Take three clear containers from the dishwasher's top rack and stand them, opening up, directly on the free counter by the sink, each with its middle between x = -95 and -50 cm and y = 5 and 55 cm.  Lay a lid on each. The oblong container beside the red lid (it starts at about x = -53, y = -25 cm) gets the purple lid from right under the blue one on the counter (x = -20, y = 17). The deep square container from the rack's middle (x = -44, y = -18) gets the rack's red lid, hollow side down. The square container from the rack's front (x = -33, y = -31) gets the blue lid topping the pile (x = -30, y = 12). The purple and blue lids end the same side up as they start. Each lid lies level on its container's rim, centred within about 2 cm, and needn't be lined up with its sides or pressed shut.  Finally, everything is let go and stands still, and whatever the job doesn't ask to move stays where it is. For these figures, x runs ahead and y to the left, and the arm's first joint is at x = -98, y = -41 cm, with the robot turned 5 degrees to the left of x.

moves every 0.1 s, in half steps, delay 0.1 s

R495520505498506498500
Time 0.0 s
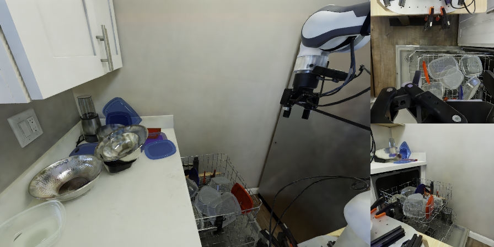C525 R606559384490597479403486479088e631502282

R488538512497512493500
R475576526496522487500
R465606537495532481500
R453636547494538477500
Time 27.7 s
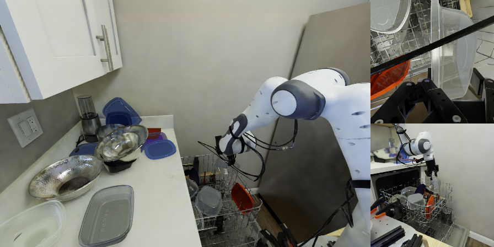C525 R575665454504597525507475597055e587525355

R493490483
R494490487
R495494493
hold
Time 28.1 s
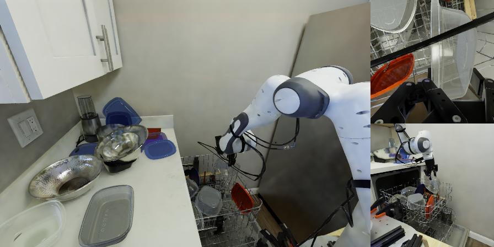C525 R574663452503597523505477597055e587523354

hold
R500504502
R500504502
R499504504
R499502504
R499502504
R499502504
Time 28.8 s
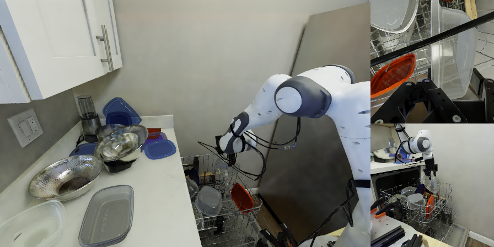C525 R574663451503597523505477597055e588523354

R499502504
R499502504
R499502504
R499502504
R501502504
R501502504
R501502504
R491486492495510505490
R483468481488518510490
R463432453474534522490
R447398428462548530490
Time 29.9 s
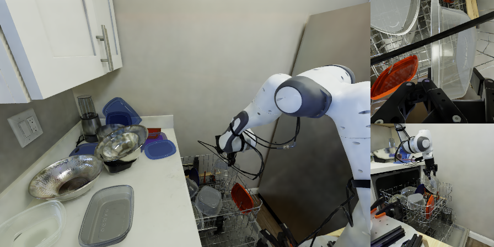C525 R573663450501598519510481598055e589521353

R429364405451560540490
R422342387445566547490
R421334379441566551490
R426334376438566552490
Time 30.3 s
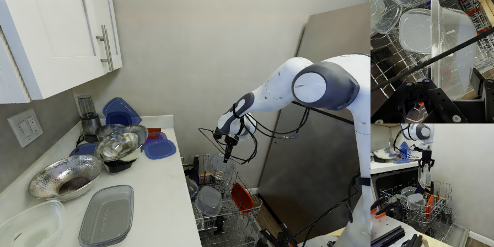C525 R562647438484599497536509593055e595514346

R428342376438564552490
R428350374436564554490
R417370368436562556490
R408386363433560558490
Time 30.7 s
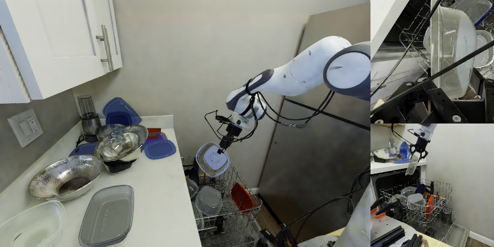C525 R548623422452585477552549570055e605506337

R394416360436556556490
R384442358436554556490
R376478361440550553490
R371504366445546551490
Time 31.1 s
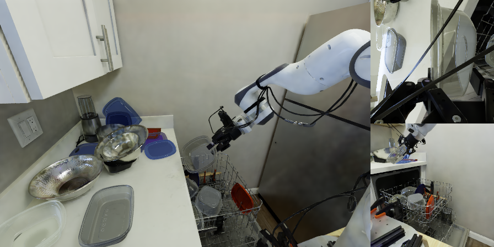C525 R528610404421554473544582536055e609502331

R370528372453540547490
R370544380458536546490
R382558397468526533490
R393566413478518521490
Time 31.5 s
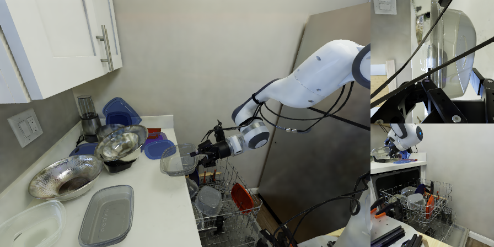C525 R505611386404523482522597507055e604503330

R429570443486508510490
R459570465491504503490
R486556487
R498542500
